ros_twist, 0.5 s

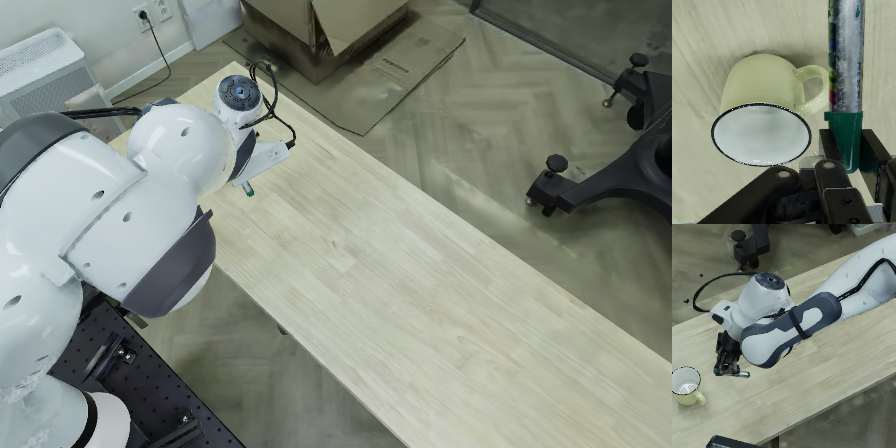R 567 239 182, 9 43 -90, -98 21 0, 18. Camera 196 -411 1038, 39 34 -86, 65 -76 0

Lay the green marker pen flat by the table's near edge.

twist: {linear: {x: -0.065, y: -0.092, z: -0.063}, angular: {x: -0.30, y: 0.06, z: 0.10}}
gripper: {position: 0.000}
